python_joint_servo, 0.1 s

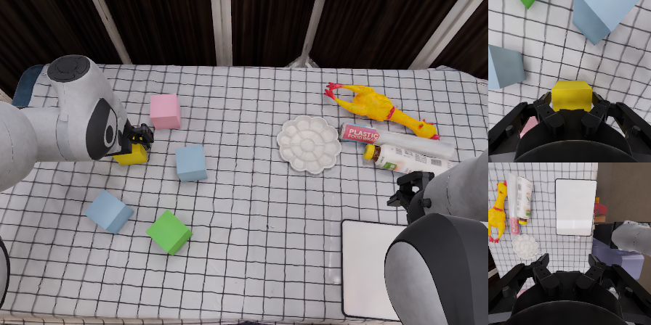R joints 0 -40 0 -153 1 113 45, 335 -245 314, 1 1 -100, -100 0 -1, 85. L joints 7 25 -1 -125 1 150 128, 557 307 51, 0 0 -100, -21 98 0, 85. Camera 225 0 831, 38 1 -93, 7 -100 2
right.servo_j([0.004, -0.706, 0.002, -2.671, 0.017, 1.974, 0.783])
right.gripper.move(0.085)
left.servo_j([0.120, 0.442, -0.020, -2.181, 0.023, 2.621, 2.229])
left.gripper.move(0.085)

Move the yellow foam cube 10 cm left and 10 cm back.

left.servo_j([0.124, 0.362, -0.024, -2.191, 0.021, 2.548, 2.229])
